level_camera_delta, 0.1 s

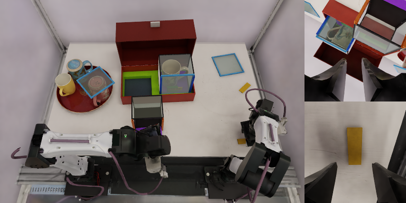R 423 932 327, 35 94 2, 7 0 -100, 60. L 0 757 304, 35 79 51, -88 46 -12, 28. Camera 981, -1 87 49, 100 1 0

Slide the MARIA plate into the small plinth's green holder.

R500500500500500500501 L503494501500500497501
